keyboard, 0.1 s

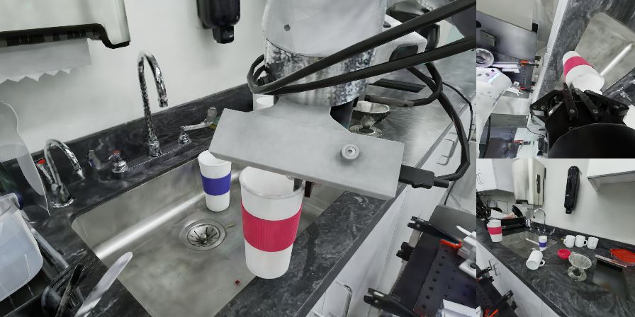R 79 225 332, 8 93 37, -92 -7 39, 6. Camera 410, -1 49 87, 100 2 0

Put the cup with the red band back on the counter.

> d2 s2 x6
